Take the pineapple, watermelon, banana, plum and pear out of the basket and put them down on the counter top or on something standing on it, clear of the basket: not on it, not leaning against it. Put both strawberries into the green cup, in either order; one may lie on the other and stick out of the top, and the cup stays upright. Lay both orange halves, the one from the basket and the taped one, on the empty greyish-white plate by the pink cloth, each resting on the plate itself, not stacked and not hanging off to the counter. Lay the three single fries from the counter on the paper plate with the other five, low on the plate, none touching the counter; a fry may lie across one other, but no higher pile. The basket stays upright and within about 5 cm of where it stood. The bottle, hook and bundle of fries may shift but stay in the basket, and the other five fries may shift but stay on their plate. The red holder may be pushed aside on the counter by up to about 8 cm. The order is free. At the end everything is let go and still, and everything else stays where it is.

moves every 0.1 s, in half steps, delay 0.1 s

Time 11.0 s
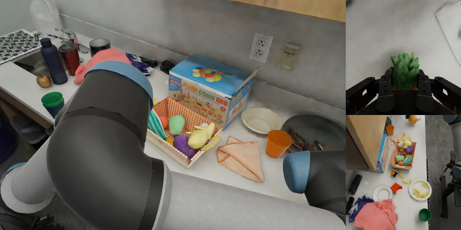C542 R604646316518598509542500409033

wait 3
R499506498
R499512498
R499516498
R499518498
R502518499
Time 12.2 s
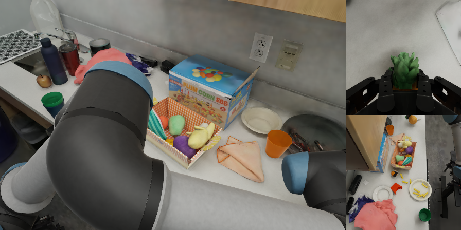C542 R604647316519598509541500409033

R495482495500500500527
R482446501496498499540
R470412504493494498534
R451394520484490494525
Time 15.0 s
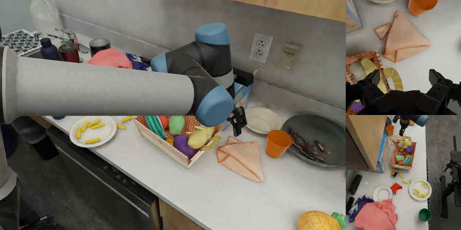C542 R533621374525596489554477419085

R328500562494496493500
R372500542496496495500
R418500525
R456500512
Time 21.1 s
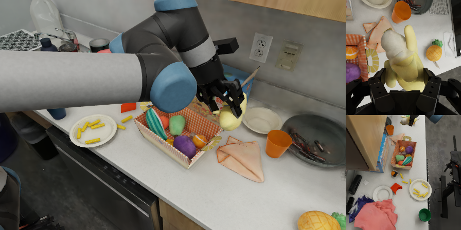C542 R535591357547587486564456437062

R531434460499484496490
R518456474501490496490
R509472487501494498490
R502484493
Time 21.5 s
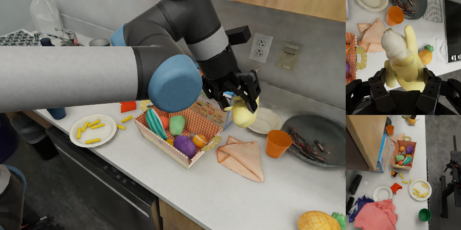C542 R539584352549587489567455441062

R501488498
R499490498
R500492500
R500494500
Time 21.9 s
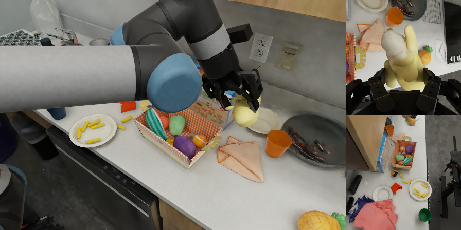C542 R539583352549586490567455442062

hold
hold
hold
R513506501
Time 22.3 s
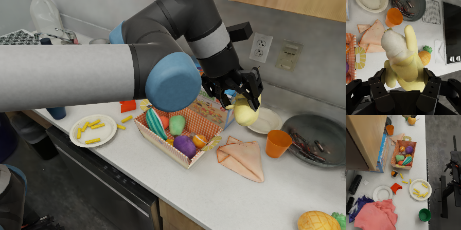C542 R539583352550586490567455442062

R548522501496500501490
R600548501495500504490
R659584497491500505490
R713626491488500508490
R680612490490500507490
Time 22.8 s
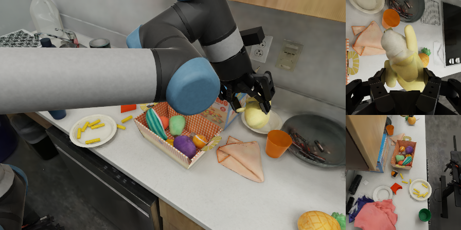C542 R552588352549587488568454443062

R706648480488500508490
R720682470486500510490
R677654474490500507490
R689688462488502510490
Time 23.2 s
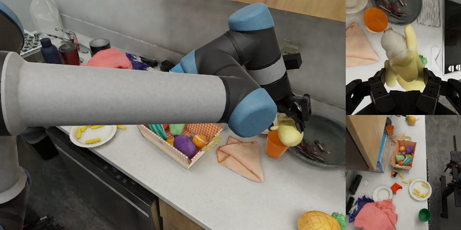C542 R577605350546587484569453445062

R637644468491502507490
R645672460490500507490
R641686455490500507490
R634690451490500509490
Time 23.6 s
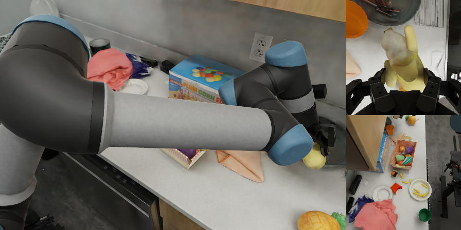C542 R595623346543588480570453447062

R609666457491500507490
R572622468495500505490
R542580480
R522548488
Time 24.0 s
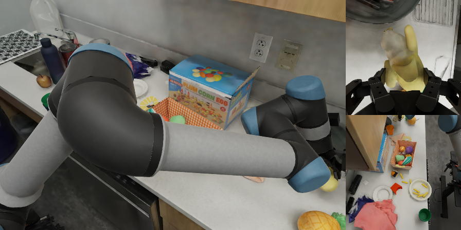C542 R607641341541588478572453448062

R510528493
R505518496
R502514499
R500512500
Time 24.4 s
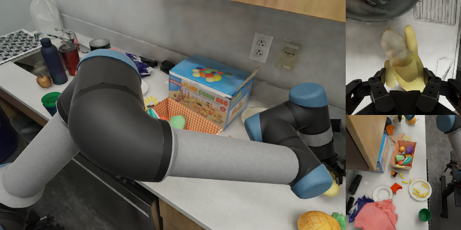C542 R608643340541588477572453448062

R500508500
R500504500
hold
hold
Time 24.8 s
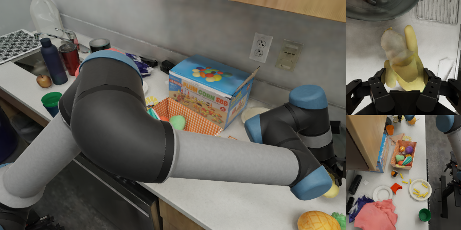C542 R608644340541589477572454448062

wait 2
R500508500
R500518500
R500526500
R498532501
R498532501
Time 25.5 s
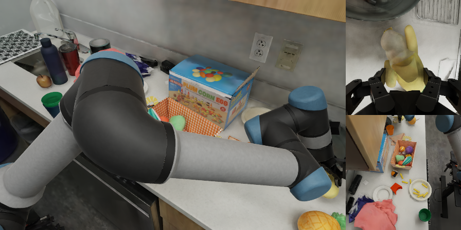C542 R609646340541588477572453448062

R498530501
R498526499
R496522499
R496516499498500501523
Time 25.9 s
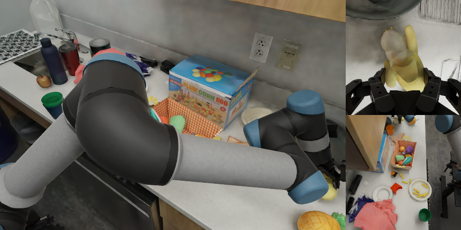C542 R609649340541588477572453448062

R496512499498500501523
R489492505498500501523
R482474509499500502523
R462442521499496504505
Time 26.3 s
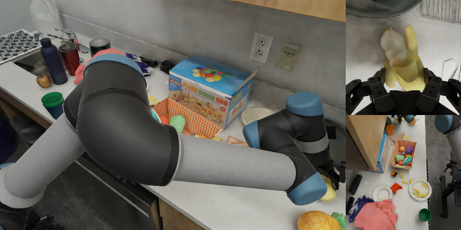C542 R608649340541588477572453448079

R446414530500492506490
R440410531500488508483
R442416531501486510483
R454438523502488508494
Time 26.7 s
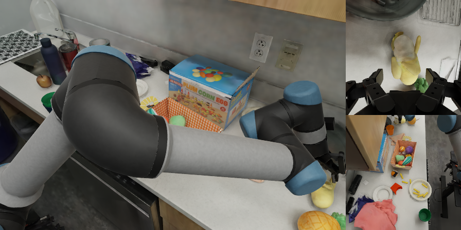C542 R603640343540589478574455451069

R469460515502490506500
R480476510501494504500
R487486506
R491492505
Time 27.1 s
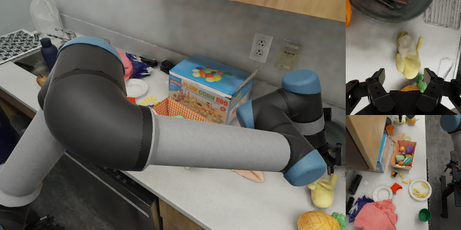C542 R600636344538590480577457453068

R493494504
R493496504
R495496504
R497498503
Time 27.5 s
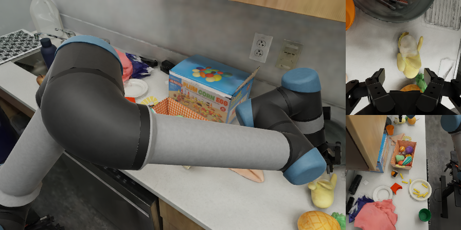C542 R599635345538590480578457453068

hold
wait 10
R483500521499494504500
R425496581500474516500
R335490660501448535500
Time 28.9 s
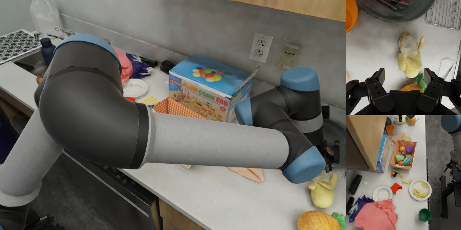C542 R598635346537591481579458455068

R342488650503452532500
R250480706505428548500
R297482658504444538500
R201474695504422551500
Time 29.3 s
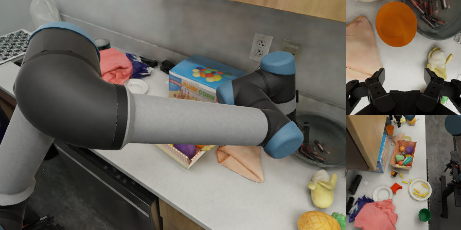C542 R576634367526596489593472475068

R260478645503438541500
R313482606502454531500
R235476621505438542500
R289480592503452532500
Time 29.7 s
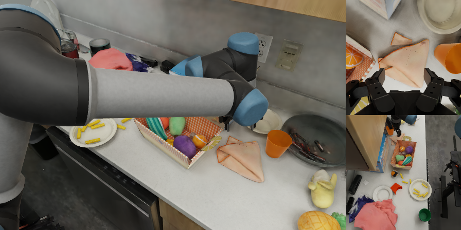C542 R549632384512599495599488498068

R190470611505432548500
R251474581504446538500
R192468579505434546500
R264474553505450534500
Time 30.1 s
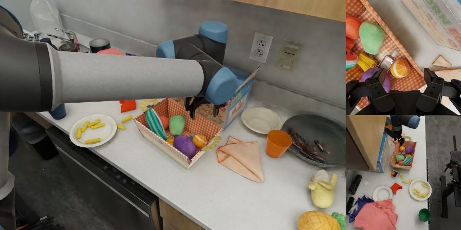C542 R517629396496600498597505522068

R246472543504448536500
R286474528505458532500
R339480518503468524500
R393486509502480516500
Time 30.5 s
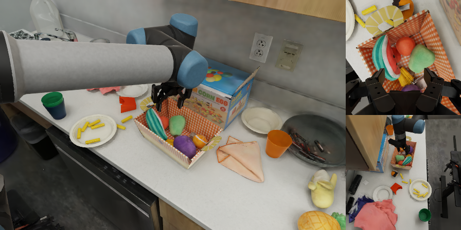C542 R490626402482598498589517542068

R438492503501488510500
R466496499501494504500
R481496499
R489498499
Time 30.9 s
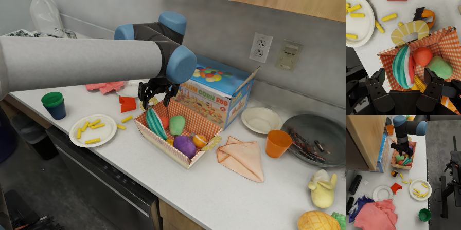C542 R483625402479598497587520546068

R493498498
R496498499
hold
hold
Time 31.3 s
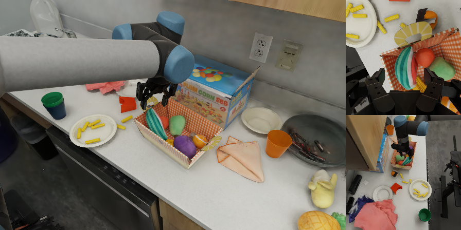C542 R482625402479598497586520546068

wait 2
R505510496
R509518493500498500500
R510528491
R514536490
R512542490500498500500
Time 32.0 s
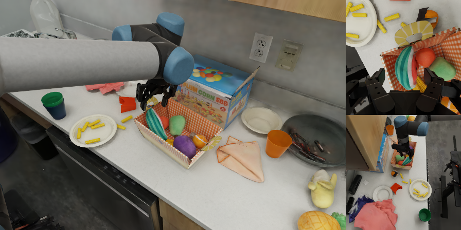C542 R482626401479598497586520547068

R510546491
R506548492
R502548493
R501548496
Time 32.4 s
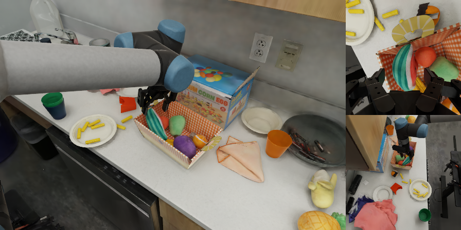C542 R483631400479598497586520548068

R499548496
R497546497
R497544497
R498538499
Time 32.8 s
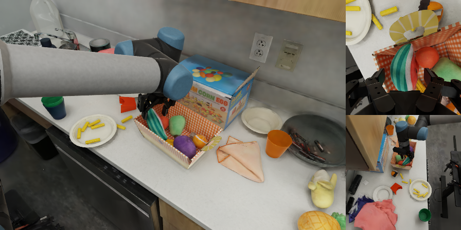C542 R482636400479598497586520548068

R498532499
R500526500
R500522500
R500518500
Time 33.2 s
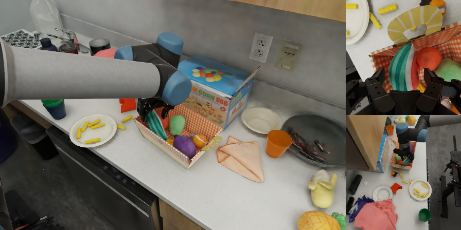C542 R482639400479598497586520547068

R500514500
R502512501498498501460
R502510501498498501460
R502508501498498501460
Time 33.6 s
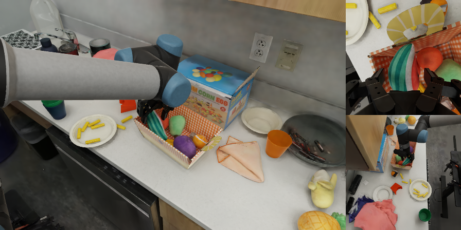C542 R481640400479598497586520548068

R502506501
R502502501500500500460
R502500499500500500460
R502498499500500500460
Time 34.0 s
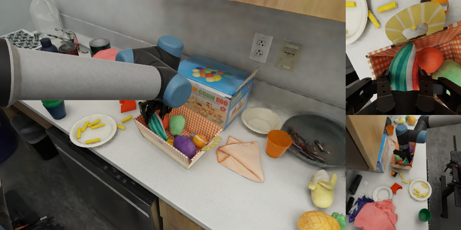C542 R481641400478598496585521548041

R500498500500500500460
R500498500500500500460
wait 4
R500480500
R500462500
R500422500
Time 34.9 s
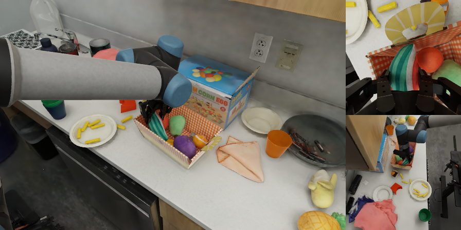C542 R482640400478598496585521548041

R502386499
R506360484502506499490
R510344468502512499490
R519342441502520499490
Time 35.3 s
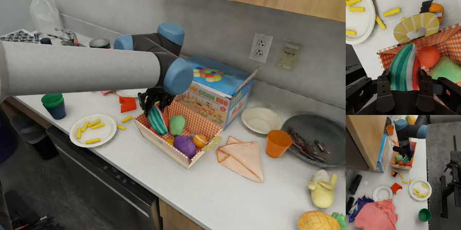C542 R482627399478597496586521547041

R525346418501528498490
R529350403501534498490
R523388419501528498490
R524390414500530500490
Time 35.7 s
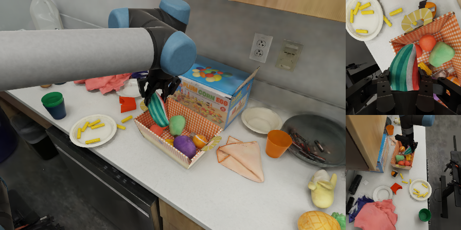C542 R485609389478598499590521537041

R526392414500532500490
R528386407500534500490
R527398416500530500490
R521412428502526499490
